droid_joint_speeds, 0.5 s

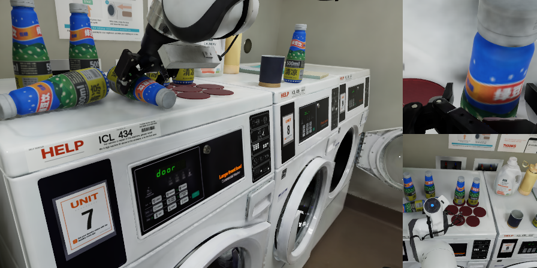R joints 3 7 1 -110 -7 151 11, 722 46 23, 56 0 -83, 5 100 3, 83. Camera 202 432 145, 61 -72 -33, -75 -66 5

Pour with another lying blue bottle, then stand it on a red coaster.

[0.00, 0.00, 0.00, 0.00, 0.00, 0.00, 0.00, 0.02]
